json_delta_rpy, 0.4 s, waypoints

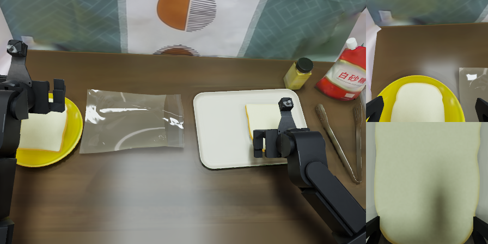R 423 -192 28, 41 0 -91, 3 -100 2, 94. L 508 370 149, 67 -5 -74, -8 -100 0, 99. Camera 138 115 760, 42 -9 -90, -4 -100 8

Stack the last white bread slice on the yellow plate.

{"right": {"position": {"x": 0.9, "y": 62.4, "z": 9.0}, "rotation": {"roll": 1.2, "pitch": -1.1, "yaw": 1.1}, "grip": 0.84}, "left": {"position": {"x": 0.0, "y": 0.1, "z": -0.1}}}
